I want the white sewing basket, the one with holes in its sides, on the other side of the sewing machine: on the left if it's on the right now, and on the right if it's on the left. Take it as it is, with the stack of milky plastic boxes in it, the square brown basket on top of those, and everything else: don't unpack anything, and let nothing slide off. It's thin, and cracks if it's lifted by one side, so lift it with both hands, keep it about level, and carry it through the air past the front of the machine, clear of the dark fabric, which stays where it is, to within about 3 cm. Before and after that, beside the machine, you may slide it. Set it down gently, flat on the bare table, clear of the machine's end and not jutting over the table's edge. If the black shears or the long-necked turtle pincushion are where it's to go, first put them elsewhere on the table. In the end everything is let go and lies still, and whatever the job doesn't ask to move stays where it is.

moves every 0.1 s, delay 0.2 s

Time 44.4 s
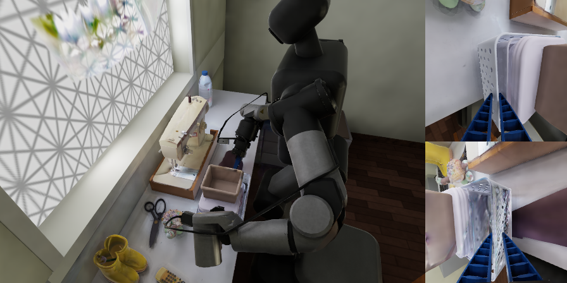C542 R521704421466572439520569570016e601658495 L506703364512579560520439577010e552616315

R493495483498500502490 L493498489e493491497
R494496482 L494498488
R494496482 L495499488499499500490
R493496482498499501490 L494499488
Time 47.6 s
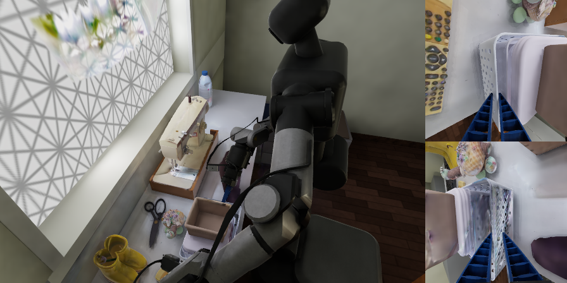C542 R510710388465567435518573566017e583659477 L495709332510582557521443579009e531615319

R498500496 L498503503e497498501
R498500496 L498504503e496498501
R497499496 L498503503
R497499496 L498503503
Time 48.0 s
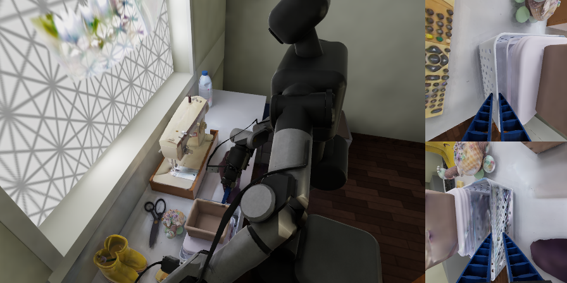C542 R510712388465568435518573566017e582658477 L495710332510582557521443579009e530616320

R497500496 L498503503
R498499496 L498502503
R498499497 L498502503
R498499498 L498502503
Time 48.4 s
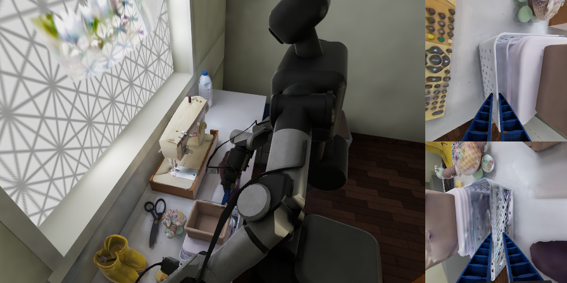C542 R509713387465567435518573566017e581658477 L494712331510582556521443579009e528617321

R498500499 L498503502
R499501500 L498504502
L499503502e497498501
L499503502e498496499
